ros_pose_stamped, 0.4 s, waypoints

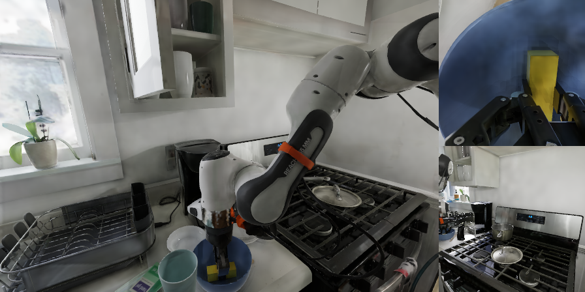R 413 478 20, 0 0 -100, -93 36 0, 27. Camera 53 673 481, 85 -48 -23, -50 -86 -4
pose: {position: {x: 0.4127, y: 0.4784, z: 0.0203}, orientation: {x: 0.564, y: -0.826, z: -0.001, w: 0.000}}
gripper: {position: 0.0269}

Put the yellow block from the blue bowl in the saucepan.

pose: {position: {x: 0.4131, y: 0.4784, z: 0.0656}, orientation: {x: 0.562, y: -0.827, z: -0.001, w: 0.001}}
gripper: {position: 0.0002}
